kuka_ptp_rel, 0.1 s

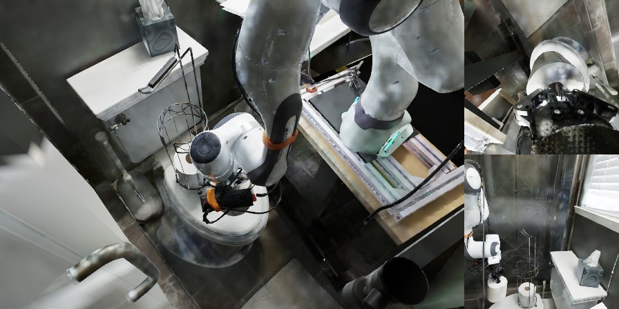R joints -3 36 -7 -136 -15 159 119, 406 -95 310, -22 -13 -97, 90 -40 -16, 17. Camera 601 274 1161, -26 -46 -85, -87 48 0

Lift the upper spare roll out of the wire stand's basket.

PTP_REL {A1 0.96, A2 2.62, A3 -0.76, A4 1.26, A5 0.45, A6 1.46, A7 1.43}
GRIP(36.0)
